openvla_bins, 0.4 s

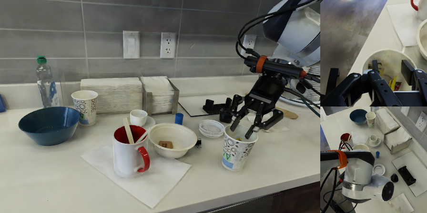R 218 65 545, -59 80 -14, -66 -37 66, 41. Camera 407, 7 -90 -44

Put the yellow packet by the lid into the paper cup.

140 98 123 127 129 127 235
